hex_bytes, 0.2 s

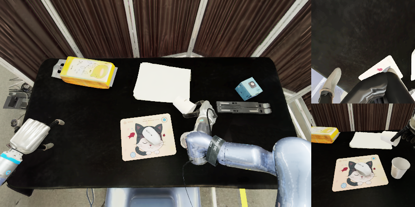R 147 721 256, -65 62 44, 69 24 69, 68, tips -20 83 130, -34 137 142, -31 77 86, -48 80 77, -59 83 58. L -395 658 135, 35 93 12, 43 -27 86, 81, tips 11 81 130, 26 152 141, 27 84 83, 38 88 64, 54 84 56. Camera 854, -1 93 37, 100 1 0

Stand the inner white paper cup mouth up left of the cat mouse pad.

85A7BB8148B377C65556B800800800800800800800800800800800800800800800800800800800800800238800800800800800800800800800800800800800800800
